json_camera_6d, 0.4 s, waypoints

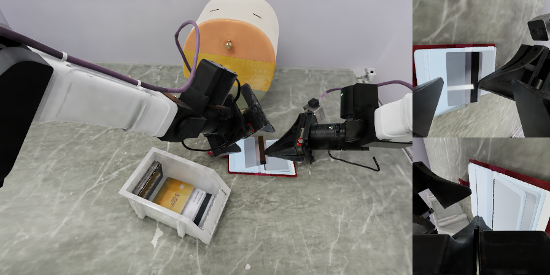R 148 28 599, -81 1 58, 47 62 63, 0. L 104 -2 591, 62 2 79, 70 -47 -54, 91. Camera 501, 3 -66 -75
{"right": {"position": [0.148, 0.028, 0.599], "rotation": [0.353, -0.786, 0.508, 0.467, 0.618, 0.632], "gripper": 0.000}, "left": {"position": [0.104, -0.002, 0.591], "rotation": [-0.361, -0.882, 0.302, 0.700, -0.471, -0.538], "gripper": 0.091}}

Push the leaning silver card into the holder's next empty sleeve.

{"right": {"position": [0.137, 0.029, 0.601], "rotation": [0.358, -0.767, 0.532, 0.368, 0.640, 0.675], "gripper": 0.000}, "left": {"position": [0.104, -0.002, 0.591], "rotation": [-0.361, -0.882, 0.302, 0.700, -0.471, -0.537], "gripper": 0.092}}
